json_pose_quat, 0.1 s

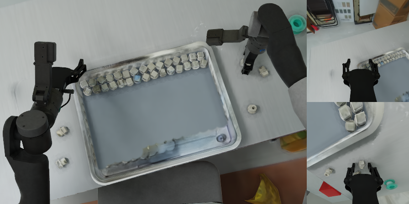R 482 -289 24, -1 -4 -100, 97 -25 0, 50. L 462 221 200, 79 -13 -60, -17 -99 -1, 72. Camera 127 22 1134, 22 -2 -98, -8 -100 0
{"right": {"position": [0.482, -0.289, 0.024], "rotation": [0.012, 0.789, 0.614, -0.017], "gripper": 0.050}, "left": {"position": [0.462, 0.221, 0.200], "rotation": [0.035, 0.892, -0.078, 0.444], "gripper": 0.072}}

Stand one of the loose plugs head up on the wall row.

{"right": {"position": [0.484, -0.282, 0.026], "rotation": [0.055, 0.784, 0.614, -0.075]}}
